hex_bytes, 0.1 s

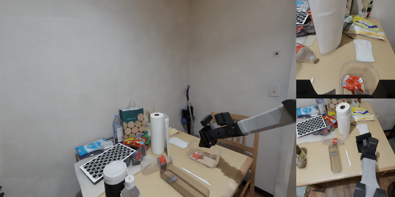R 308 387 658, -54 49 69, 72 -15 67, 38. Camera 525, -1 14 99, 100 4 0

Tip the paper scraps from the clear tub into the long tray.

8008008008008008007C9
